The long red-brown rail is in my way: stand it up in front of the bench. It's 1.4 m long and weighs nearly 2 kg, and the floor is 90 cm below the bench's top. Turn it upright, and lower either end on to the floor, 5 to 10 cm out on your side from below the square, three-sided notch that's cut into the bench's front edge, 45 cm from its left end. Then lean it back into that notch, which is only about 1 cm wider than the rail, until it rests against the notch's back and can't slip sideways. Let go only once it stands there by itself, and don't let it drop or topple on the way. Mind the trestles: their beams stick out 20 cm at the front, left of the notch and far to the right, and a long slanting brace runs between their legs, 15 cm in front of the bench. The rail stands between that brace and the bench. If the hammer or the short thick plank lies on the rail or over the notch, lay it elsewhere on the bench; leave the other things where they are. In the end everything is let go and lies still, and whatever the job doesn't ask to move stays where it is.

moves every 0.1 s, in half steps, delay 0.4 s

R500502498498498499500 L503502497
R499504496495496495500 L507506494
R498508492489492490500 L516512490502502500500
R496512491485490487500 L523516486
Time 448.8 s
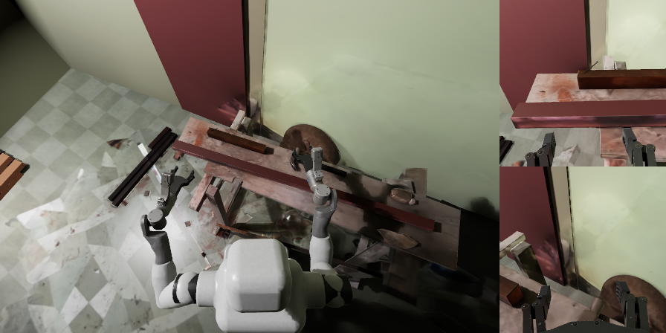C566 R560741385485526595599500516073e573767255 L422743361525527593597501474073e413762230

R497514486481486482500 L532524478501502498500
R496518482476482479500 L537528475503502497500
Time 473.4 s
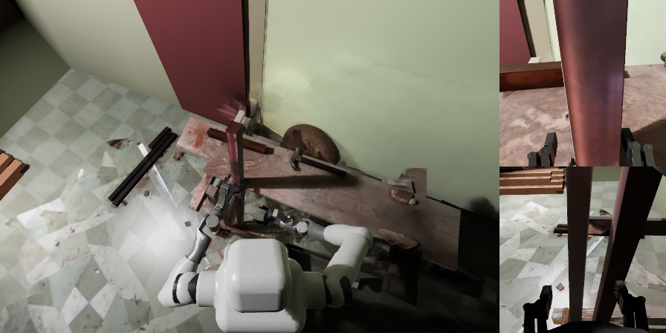C566 R505820324409523536536499593069e604739280 L480773361539515591592499461069e415763229

L477494464
L479494472
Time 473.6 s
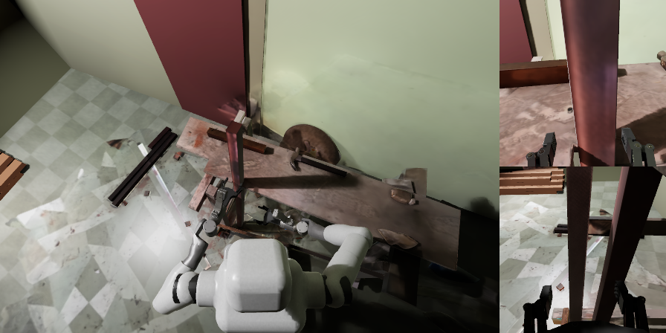C566 R505820324409523536536499593069e604739280 L477771355539515591592499461071e412760224

L482494476
L487494480
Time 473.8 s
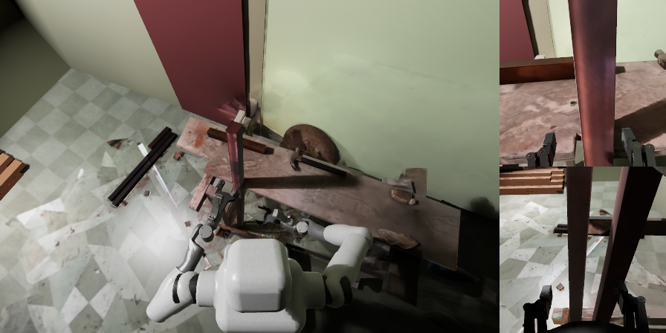C566 R505820324409523536536499593069e604739280 L473770350539515591592499461071e408756219

L490496484
L493496487
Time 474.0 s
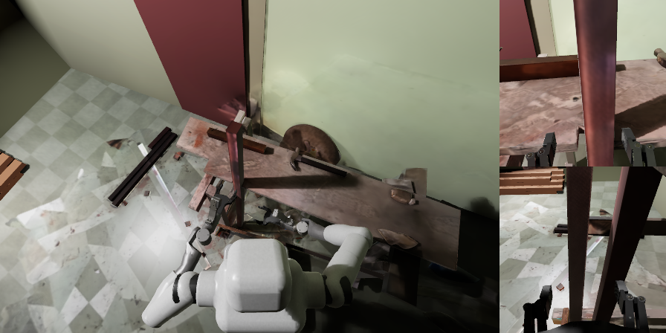C566 R505820324409523536536499593069e604739280 L471770346538515591592499461071e406753215

L493496489
L493496489
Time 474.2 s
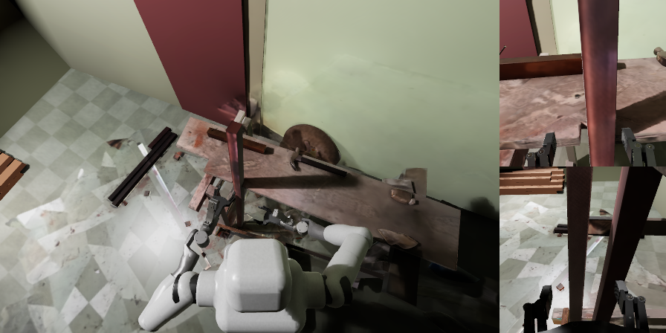C566 R505820324409523536536499593069e604739280 L469769344538515591592499461071e405751213

L493496487
L493496489
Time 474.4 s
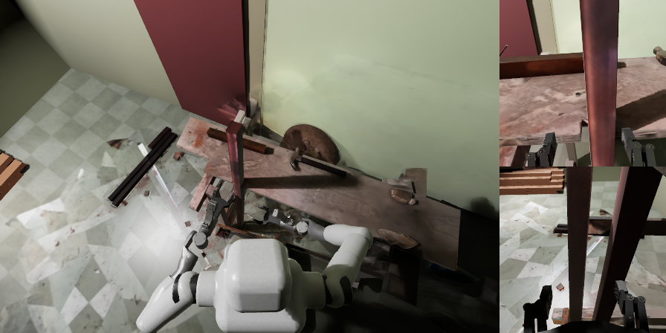C566 R505820324409523536536499593069e604739280 L468769343538516591592499461071e404750211

L497496495
L501496498
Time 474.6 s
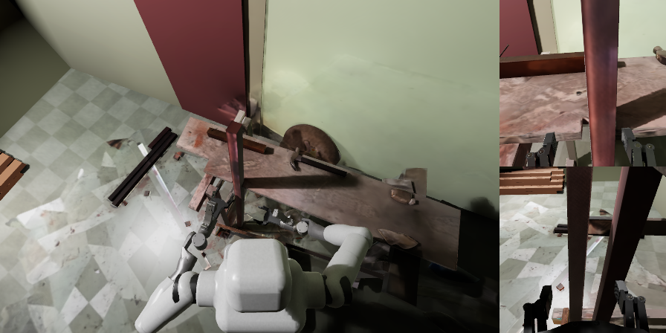C566 R505820324409523536536499593069e604739280 L467769342538515591592499461071e404748210

L504496499
L502496500
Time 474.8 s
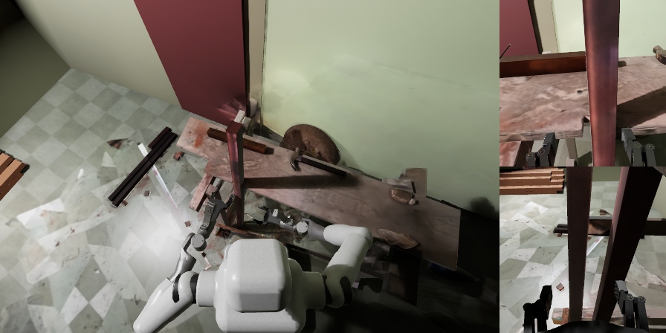C566 R505820324409523536536499593069e604739280 L466769341538516591592499461071e403747209

hold
hold
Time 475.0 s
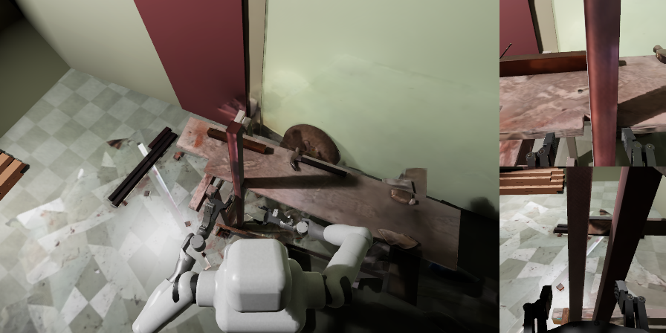C566 R505820324409523536536499593069e604739280 L466769340538516591592499461071e403747209

hold
hold
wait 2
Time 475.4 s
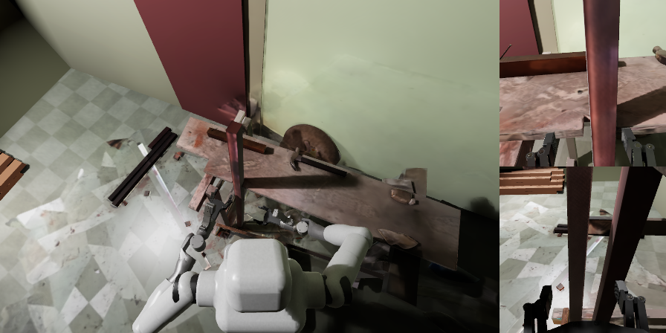C566 R505820324409523536536499593069e604739280 L466768340538515591592499461071e403747209

hold
hold
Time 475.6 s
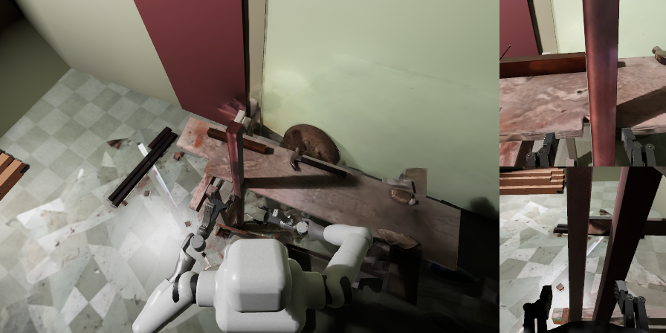C566 R505820324409523536536499593069e604739280 L466768340539515591592499461071e403747209

hold
hold
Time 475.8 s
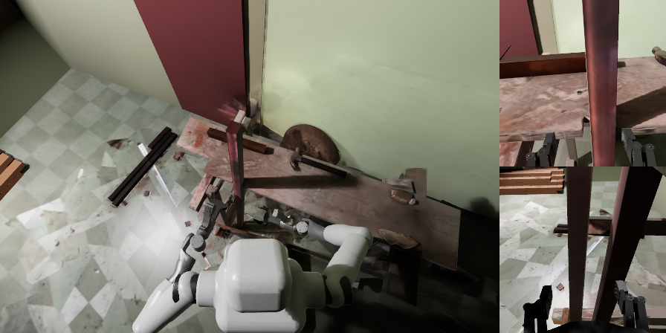C566 R505820324409523536536499593069e604739280 L466768340539515591592499461071e403747209

hold
hold
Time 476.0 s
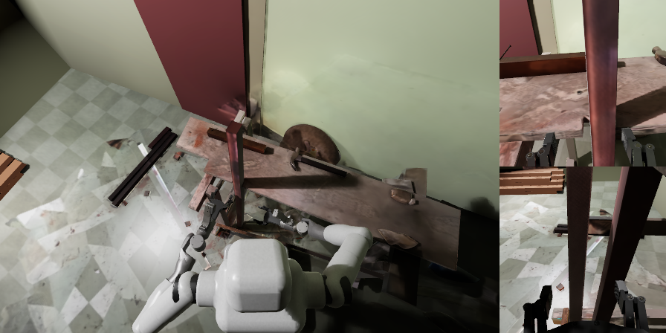C566 R505820324409523536536499593069e604739280 L466768340539515591592499461071e403747209

hold
hold
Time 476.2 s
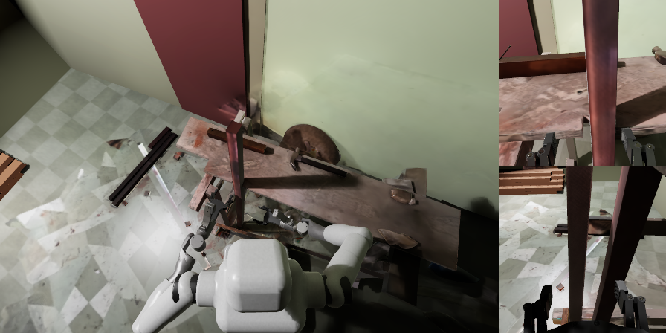C566 R505820324409523536536499593069e604739280 L466768340539515591592499461071e403747209

hold
hold
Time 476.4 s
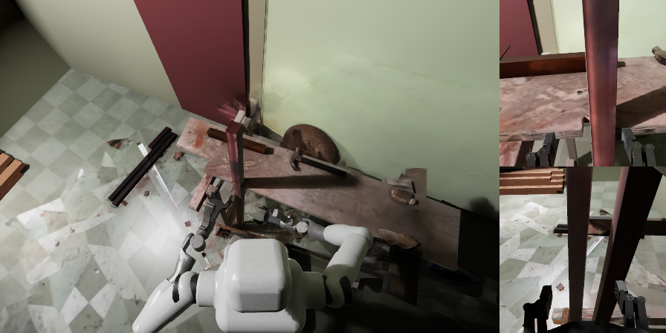C566 R505820324409523536536499593069e604739280 L466768340539515591592499461071e403747209

hold
hold
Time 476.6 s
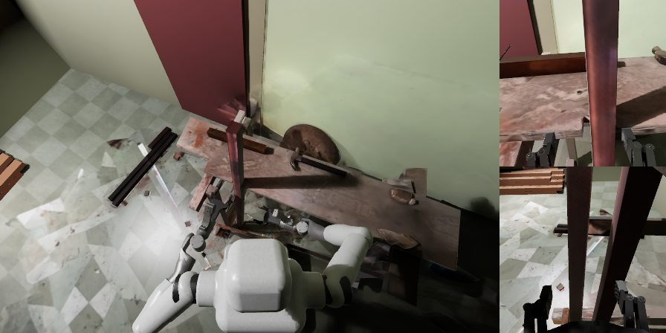C566 R505820324409523536536499593069e604739280 L466768340539515591592499461071e403747209

done
